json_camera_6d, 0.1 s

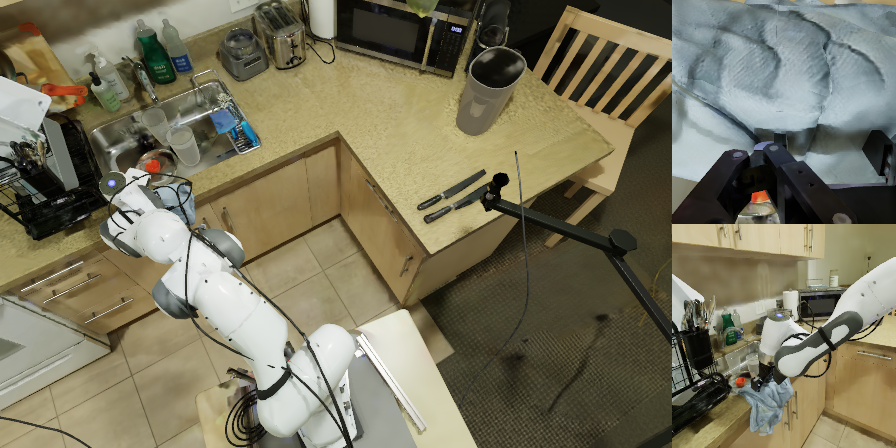R -653 -51 1478, -17 17 97, -86 46 -22, 57. Camera 1306, 0 -46 -89
{"arm": {"position": [-0.653, -0.051, 1.478], "rotation": [0.480, 0.875, -0.067, -0.861, 0.455, -0.225], "gripper": 0.057}}

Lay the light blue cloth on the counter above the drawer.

{"arm": {"position": [-0.654, -0.049, 1.480], "rotation": [0.477, 0.876, -0.070, -0.862, 0.451, -0.232], "gripper": 0.017}}
